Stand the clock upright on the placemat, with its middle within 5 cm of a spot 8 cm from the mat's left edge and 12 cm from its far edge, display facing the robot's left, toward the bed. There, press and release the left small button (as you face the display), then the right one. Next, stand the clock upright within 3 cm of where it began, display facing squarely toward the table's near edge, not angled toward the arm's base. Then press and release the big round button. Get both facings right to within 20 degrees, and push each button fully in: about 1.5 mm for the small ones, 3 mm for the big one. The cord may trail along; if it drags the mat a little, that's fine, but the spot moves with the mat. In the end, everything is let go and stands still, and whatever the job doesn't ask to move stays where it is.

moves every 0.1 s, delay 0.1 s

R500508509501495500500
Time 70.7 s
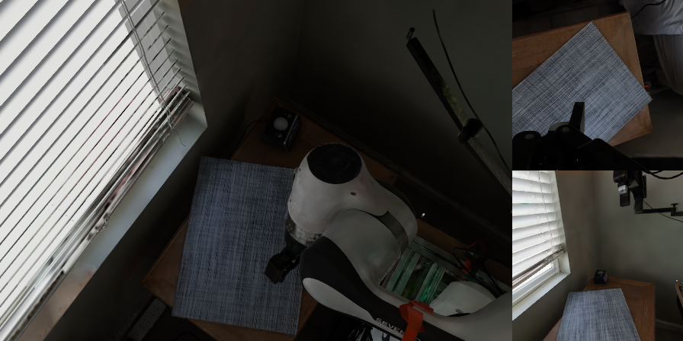C574 R514753275492596473427476436087e612678219

R500515518502490500500
R499526533503483499500
R499535544504478499500
R498540550504474498500
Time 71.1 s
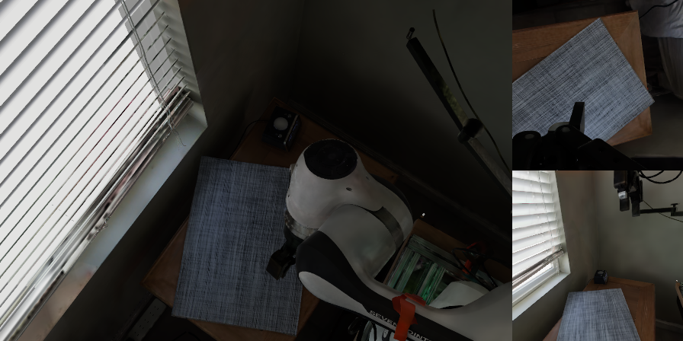C574 R514758281495597475436477427087e609676222

R496542552504472498500
R495540554504471497500
R494538555504471497500
R494537556504471497500
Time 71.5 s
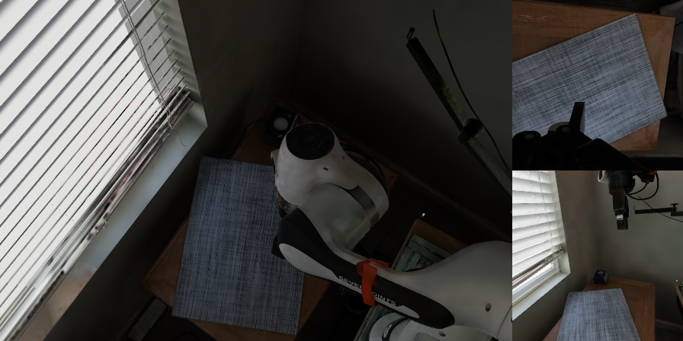C574 R515770292501597478454481413087e600671231

R494537557505471498500
R495538557505471498500
R495538557505471498500
R495538557505472498500
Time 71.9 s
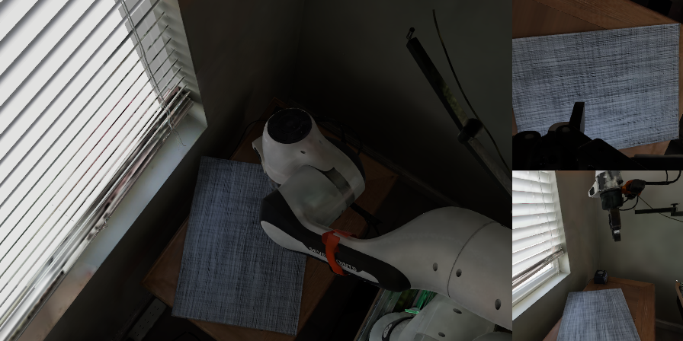C574 R514783308508598484483485403087e586668242

R495538557505472497500
R495538558505471497500
R495539558505471497500
R495539558505471497500
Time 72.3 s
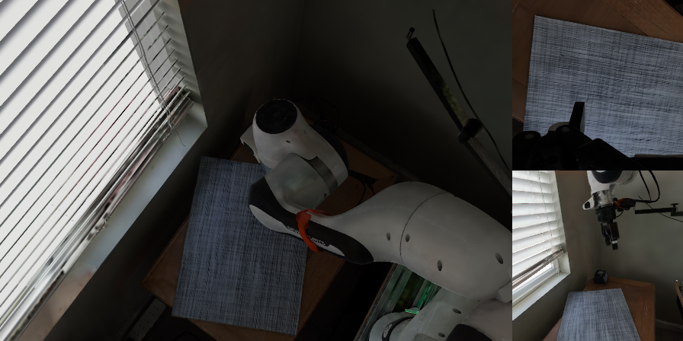C574 R514794323513599491509490401087e572669251

R496539559505471497500
R496539559506471497500
R497539560506471498500
R497539560506471498500
